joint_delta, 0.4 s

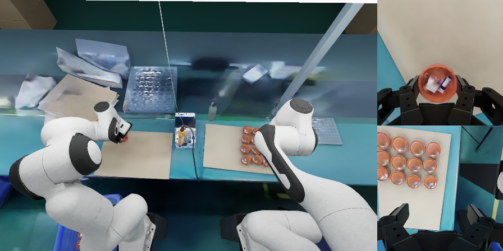R joints -1 -40 -1 -154 0 113 44, 325 -306 304, -2 2 -100, -100 0 2, 85. L joints 45 16 -28 -138 17 152 73, 476 437 77, 0 1 -100, -91 42 0, 51. Camera -13 33 1141, 47 1 -88, 1 -100 0

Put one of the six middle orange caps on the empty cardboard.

L449549546515523530488460
